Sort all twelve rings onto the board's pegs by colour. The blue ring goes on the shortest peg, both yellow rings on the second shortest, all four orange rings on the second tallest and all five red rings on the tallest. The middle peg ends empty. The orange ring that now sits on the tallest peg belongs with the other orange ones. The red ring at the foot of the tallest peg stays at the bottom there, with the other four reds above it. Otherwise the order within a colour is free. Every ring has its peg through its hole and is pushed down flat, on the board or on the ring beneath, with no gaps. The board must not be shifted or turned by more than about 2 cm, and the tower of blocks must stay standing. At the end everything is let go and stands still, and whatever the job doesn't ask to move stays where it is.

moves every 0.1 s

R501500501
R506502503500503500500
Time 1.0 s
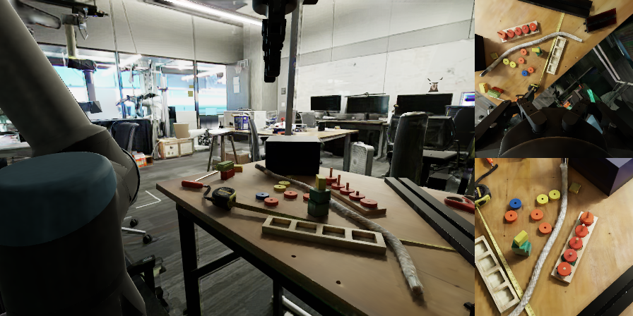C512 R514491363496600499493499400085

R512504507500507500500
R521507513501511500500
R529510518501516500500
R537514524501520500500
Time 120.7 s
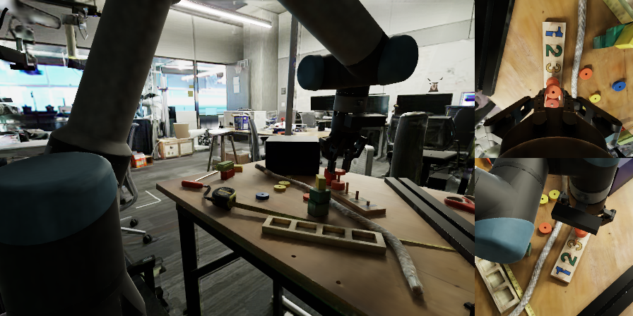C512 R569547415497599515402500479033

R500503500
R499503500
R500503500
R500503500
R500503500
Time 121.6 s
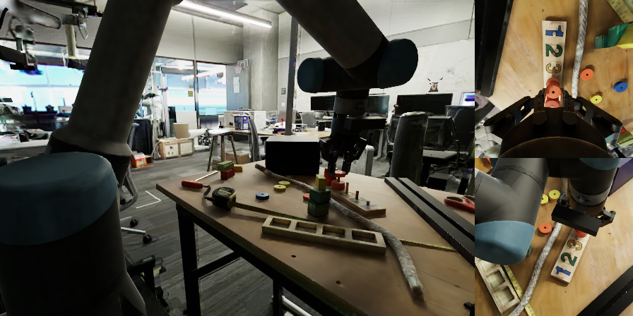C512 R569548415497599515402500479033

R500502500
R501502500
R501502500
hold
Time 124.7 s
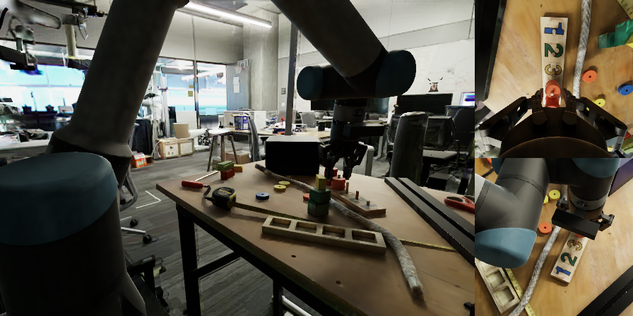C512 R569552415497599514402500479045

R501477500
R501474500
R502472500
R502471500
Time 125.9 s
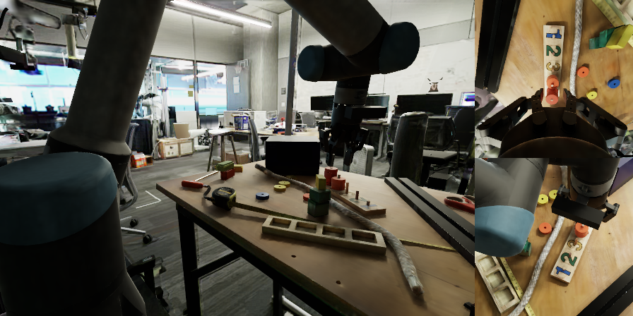C512 R569542415497599514402500479045

hold
hold
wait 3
R494502500
R479505499502500500500
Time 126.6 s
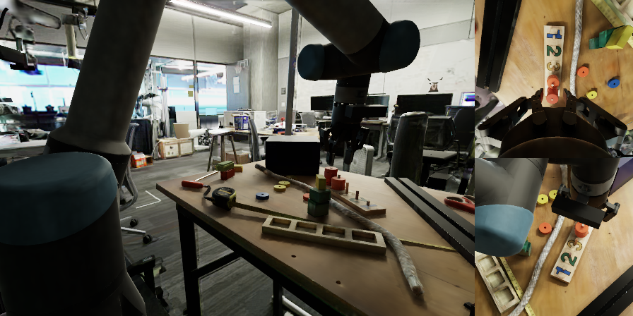C512 R569541415497599514402500479045

R456509498504500500500
R429514495506500501500
R404519492507500501500
R386524487509500502500
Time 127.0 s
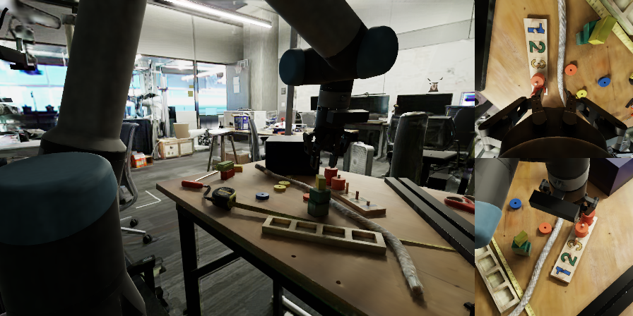C512 R555544414497598519402501480045

R377527483509500502500
R403522486507500502500
R407522484507500502500
R418520485506500502500
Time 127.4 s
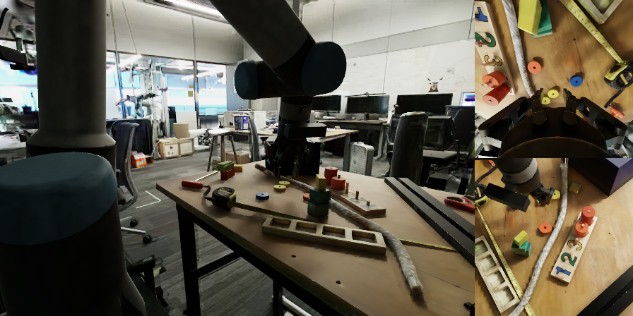C512 R530549411495597525402501480045

R432517486505500502500
R452513490503500501500
R470509494
R483506497
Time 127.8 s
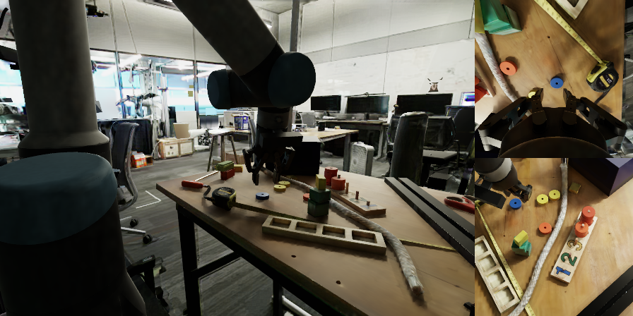C512 R517552408494596528402500480045

R491504498
R494502499
R496502499
R497501500
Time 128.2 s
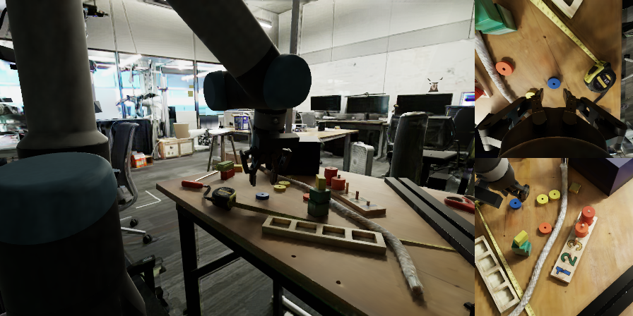C512 R515553408494596529402500480045

hold
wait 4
R501506500
R501512500
R501512500
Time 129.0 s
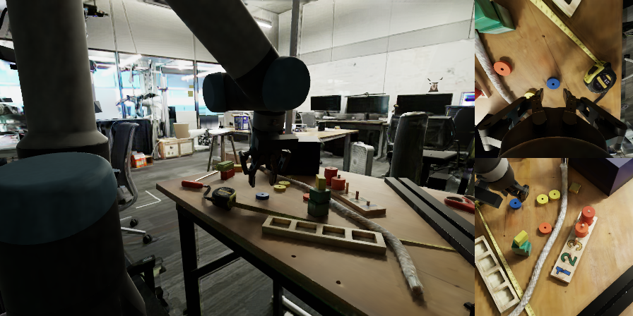C512 R515554408494596529402500480045

R500515500
R500516499
R500516499
R500515499
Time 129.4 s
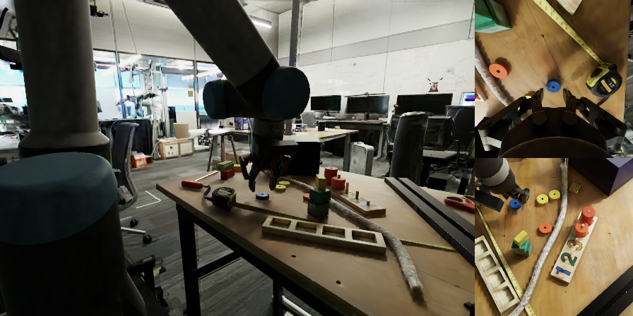C512 R515557408495596529402500480045

R500513499
R500511499
R500508499
R500506499
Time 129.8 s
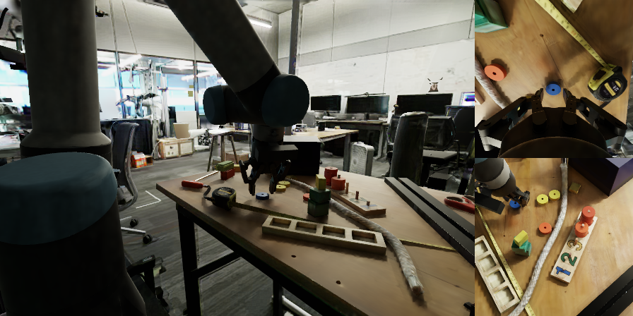C512 R515559408495596529402500480045

R500505499
R500504500
R500503500
R500502500
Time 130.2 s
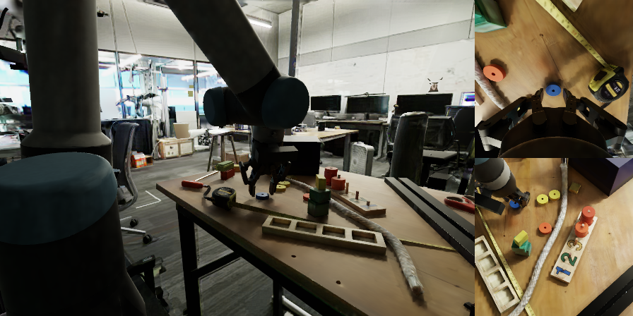C512 R515560408494596529402500480045

R500502499
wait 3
R500501500500500500460
R501500500500500500460
R501500500500500500460
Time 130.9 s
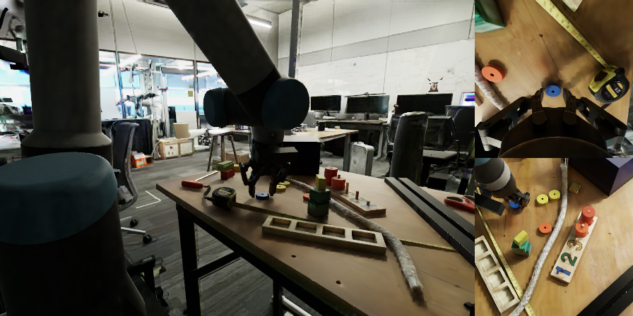C512 R515561408494596528402500480040

hold
R500499500500500500466
R500499500500500500467
R500499500500500500467
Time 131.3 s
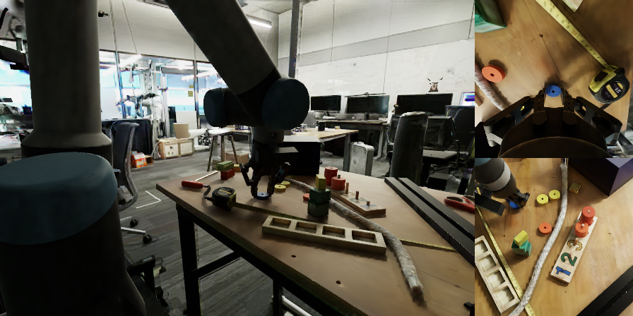C512 R515561408494596528402500480033

R500499500500500500467
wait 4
R501496500
R501494500
R501488500
R501483500
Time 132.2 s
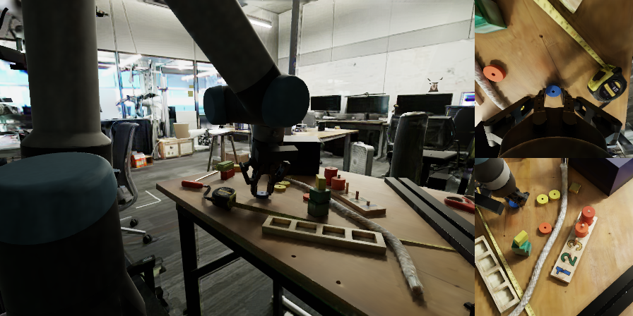C512 R515559408494596528402500480033

R501479500
R501477501
R501476501
R500475501
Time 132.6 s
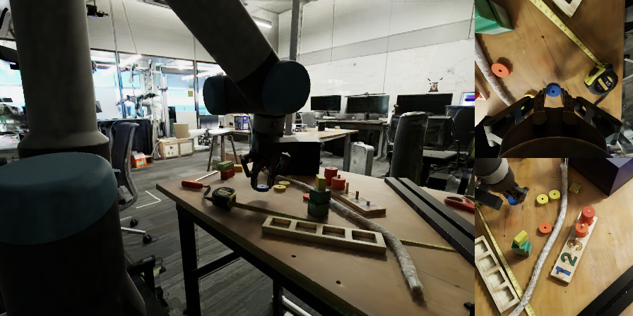C512 R515554408494596528402500480033

R500475501
R500476500
R500482500
R500488501
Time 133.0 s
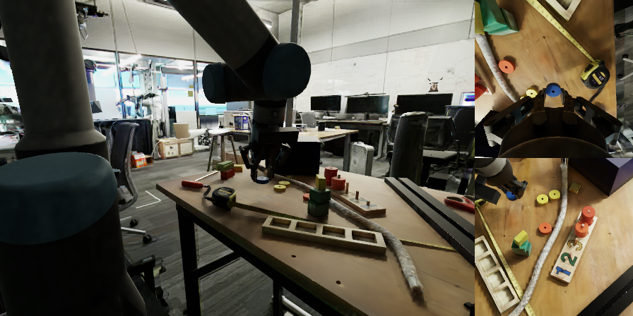C512 R515549408494596528402500480033

R500493501
R501497501
R501498501
hold
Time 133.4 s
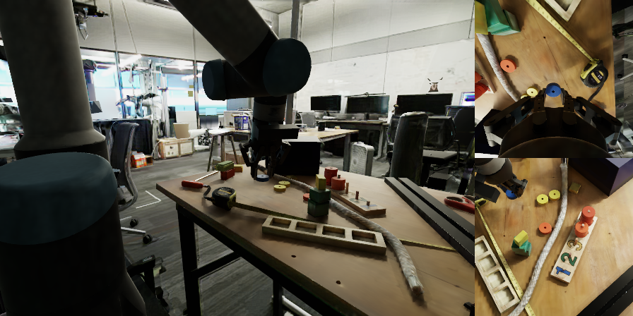C512 R515547408494596528402500480033

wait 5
R513499498
R548496493
R596494481
R641493463
R623495466
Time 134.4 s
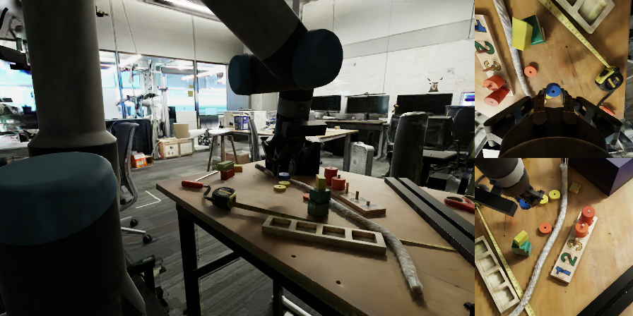C512 R534546405495596529402501480033

R638497449
R600500458
R603502449
R586503452
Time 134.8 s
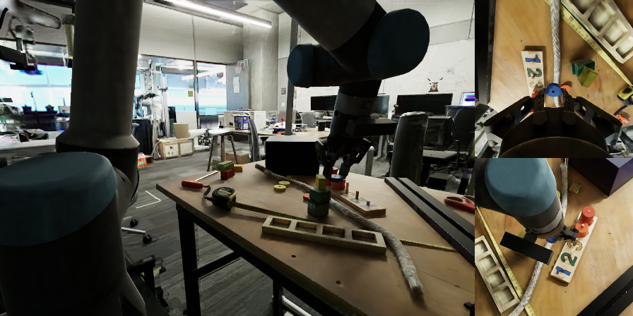C512 R562545394495596528402501480033

R564503463
R541503474
R523503485
R511503492
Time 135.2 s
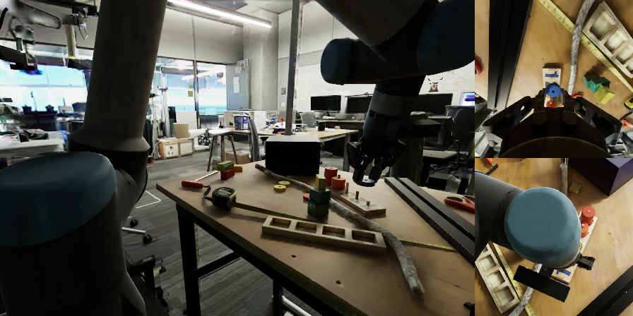C512 R574545387495596528402501480033

R505503496
R502502498
R501502498
hold
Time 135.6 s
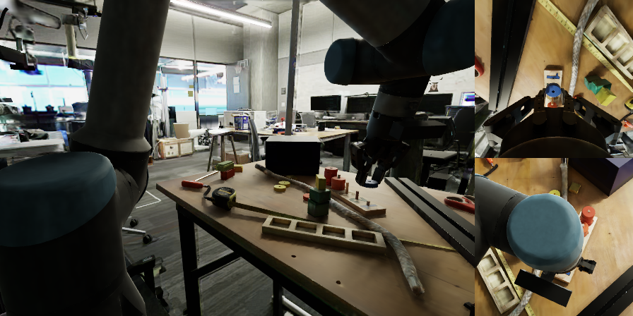C512 R575545386494596529402500480033

hold
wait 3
R499504500
R499508500
R499511499
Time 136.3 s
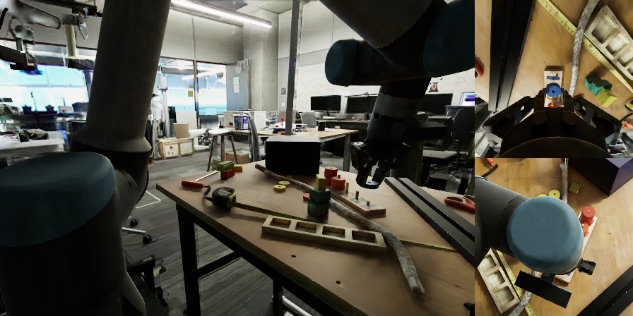C512 R575546386494596529402500480033

R499513499
R500511498
R500511499
R500510499
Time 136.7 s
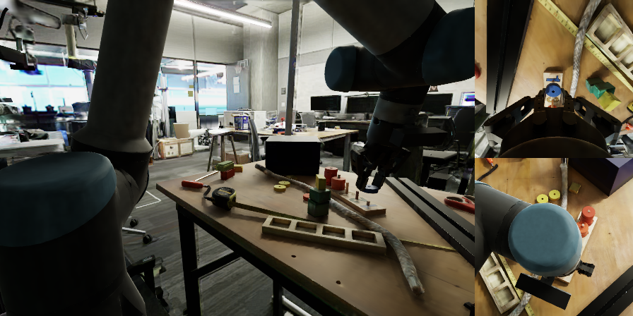C512 R575549386494596529402500480033

R499510499
R499510499
R499509500
R499509500
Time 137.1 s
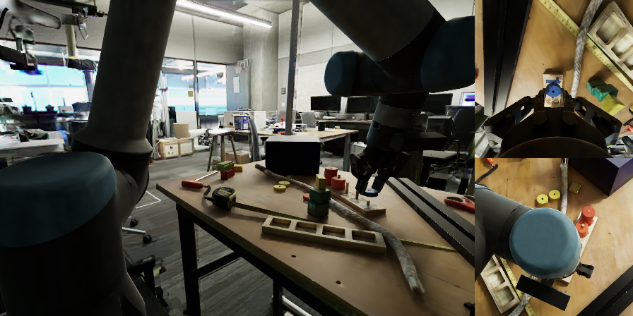C512 R575551386494596529402500480033

R499508500
R499508500
R499506500
R499506500
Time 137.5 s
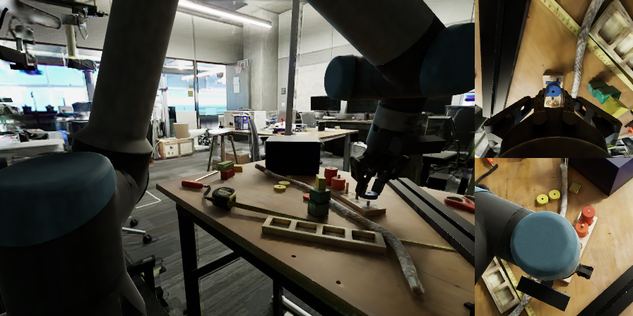C512 R575552386494596529402500480033

R499505500
R499505500
R499505500
R499505500
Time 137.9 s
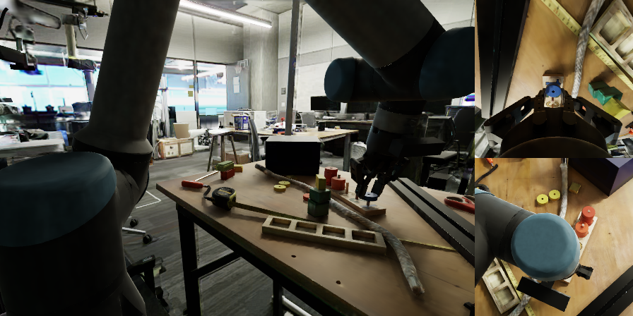C512 R575553386494596529402500480033

R499505500
R499504500
R499504500
R499504500
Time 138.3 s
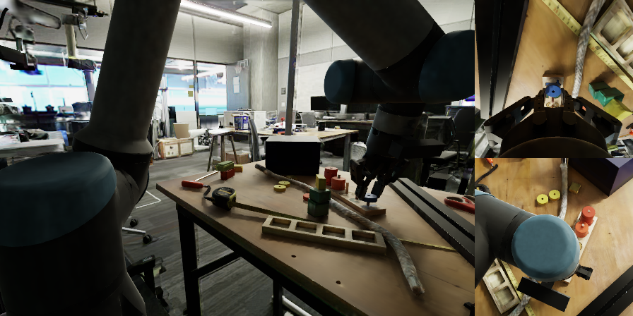C512 R575554386494596529402500480033

R500504500
R500504500
R500503500
R500503500
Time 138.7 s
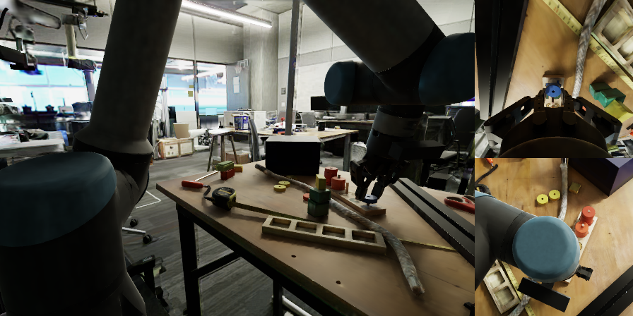C512 R575554386494596529402500480033

R500503500
R500503500
R500503500
R500503500
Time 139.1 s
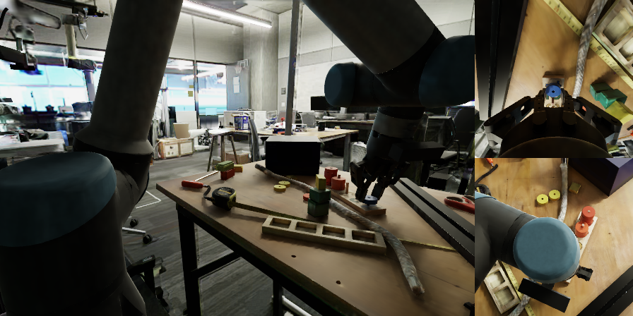C512 R575555386494596529402500480033

R500502500
R500502500
hold
hold
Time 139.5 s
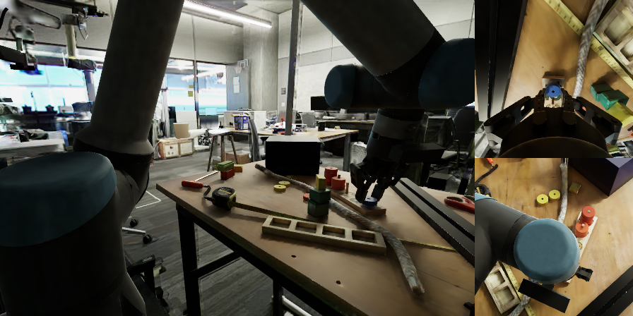C512 R575556386494596529402500480033

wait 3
R500501500
R499502500
R499503500
R499504500
R500504500
R500503500
R500502500500500500514
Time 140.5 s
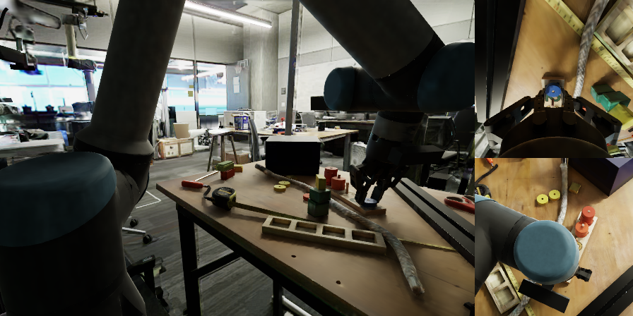C512 R575557386494596529402500480033

R500501500500500500512
R500501500500500500512
R500501500500500500512
R500500500500500500512
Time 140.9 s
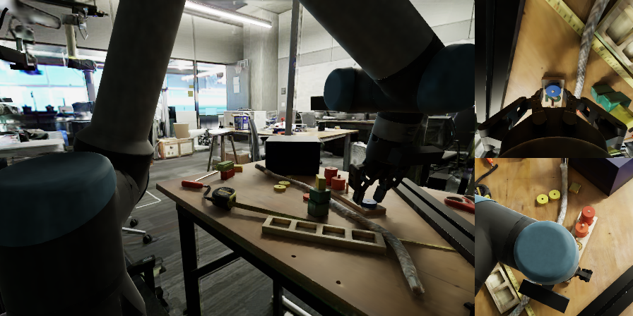C512 R575557386494596529402500480045

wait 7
R500494500
R500488500
R500482500
R501477501
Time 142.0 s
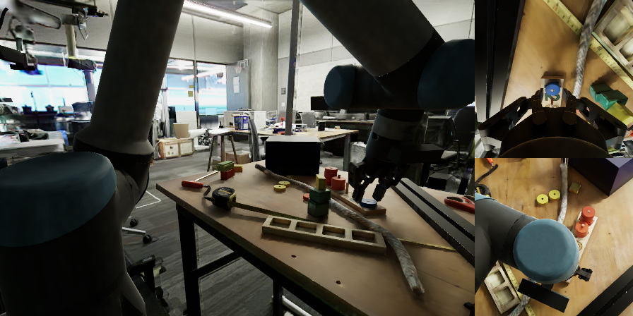C512 R575556386494596528402500480045

R502474501
R502475501
R502474501
R502474501
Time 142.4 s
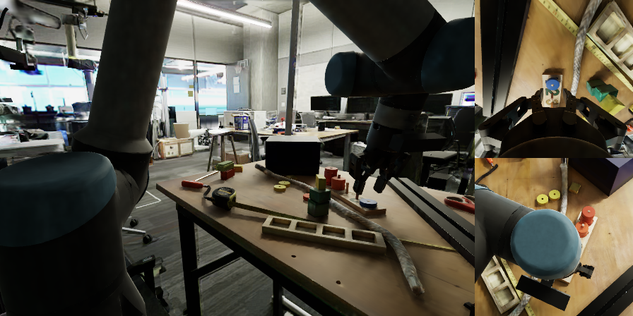C512 R575550386494596528402499480045

R501473501
R501472501
R501472500
R501474501
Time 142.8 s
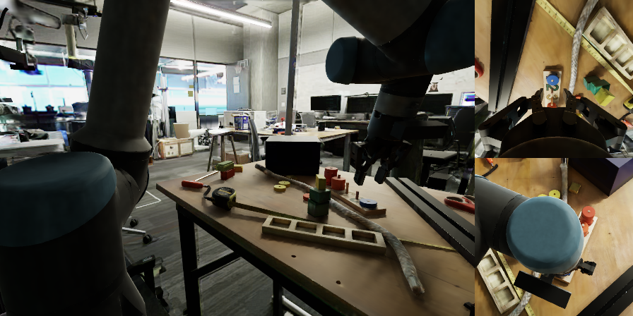C512 R575545386494596528402499480045

R502480501
R502486501
R502490501
R501493501
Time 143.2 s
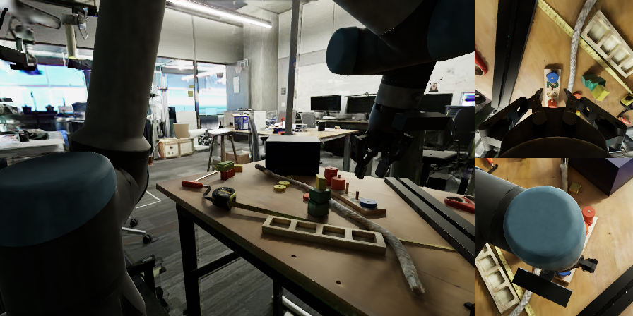C512 R575541386494596528402500480045

R501495500
R501496500
R501498500
hold
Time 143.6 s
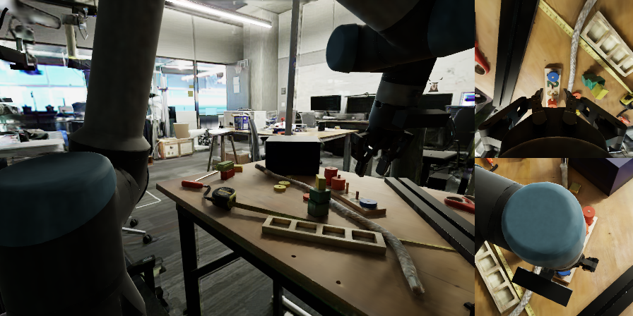C512 R575540386494596529402500480045

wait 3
R498502504
R490506514501503499500
R479512529502507499500
R464519546504511498500
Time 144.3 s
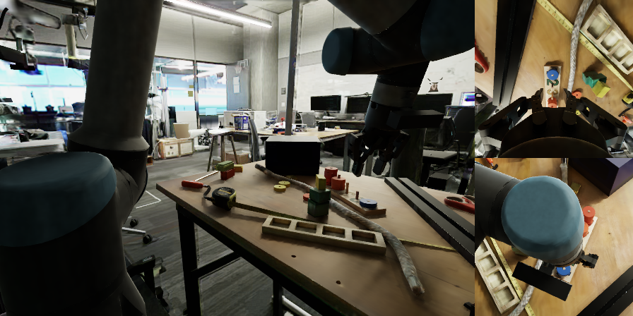C512 R573541389496596529402501482045

R448523560506515498500
R432526570508518498500
R419526574510520499500
R409525572511520500500
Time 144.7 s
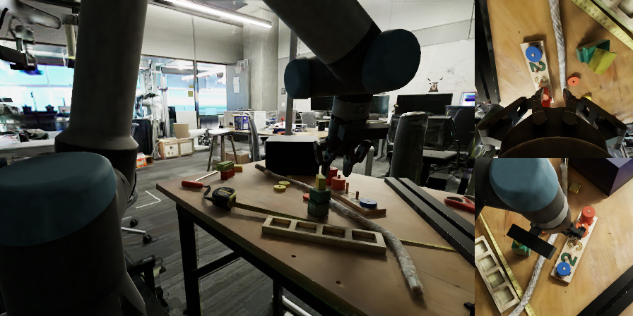C512 R560547405502594535400504496045

R405522566512519502500
R407518556512517503500
R417514544511515503500
R435510531509511503500
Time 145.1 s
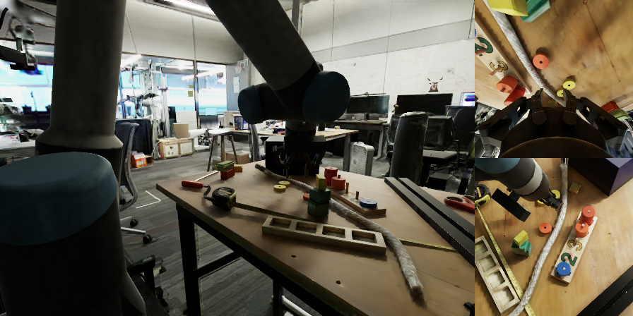C512 R538551419507590543401502511045

R456506519506507502500
R473504510503504502500
R485503504
R492502501
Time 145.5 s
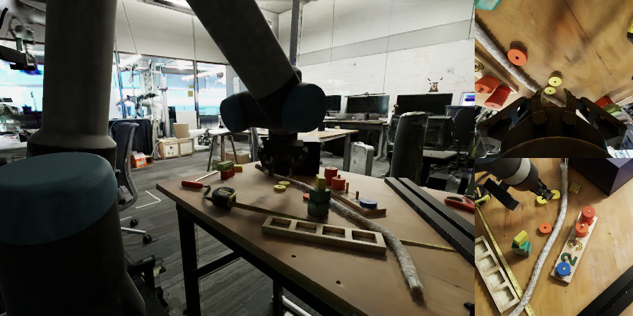C512 R531552423508588546401500516045

R495502500
R497501500
R498501500
hold
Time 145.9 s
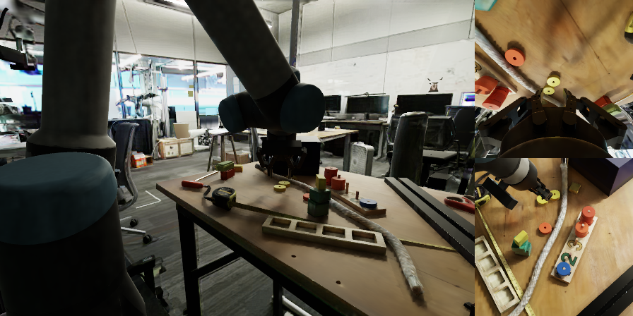C512 R530552423507588546401500516045

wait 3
R500506500
R500512500
R500514500
R500517500
R500518500
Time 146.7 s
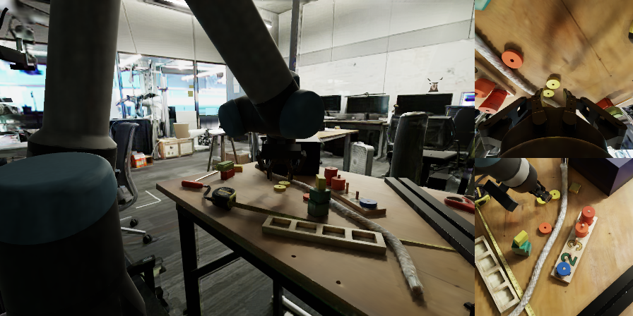C512 R529555423507588546401500516045

R500517500
R500515500
R500513500
R500510500
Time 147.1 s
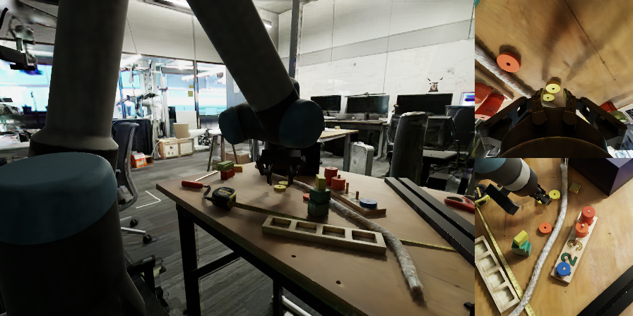C512 R529558423507588546401500516045

R500508500
R500507500
R500505500
R500504500
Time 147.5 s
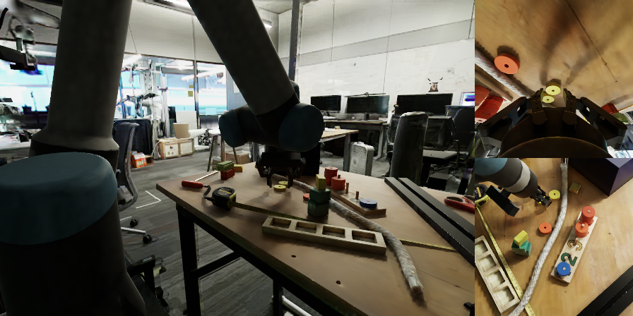C512 R529560423507588546401500516045

R500503500
R500502500
R500502500
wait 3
R500500499500500500460
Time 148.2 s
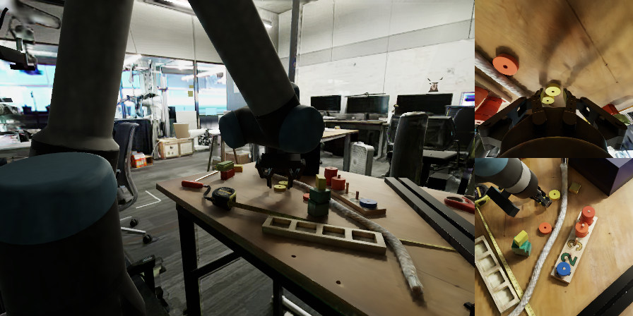C512 R529560423507588546401500516045

R500500499500500500460
R500500499500500500460
hold
R501499500500500499466
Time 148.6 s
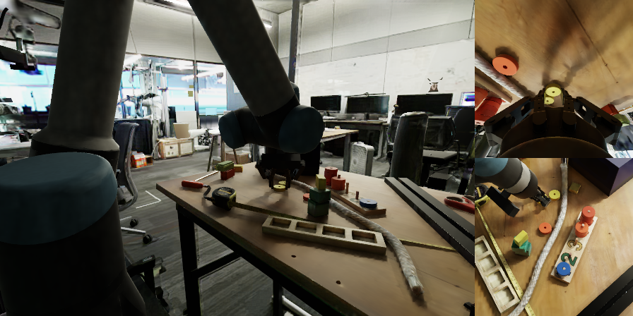C512 R529560423507588546401500516033

R501500500500500500467
R501500500500500500467
R501500500500500500467
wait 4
R500497500
R500495500
R500489500
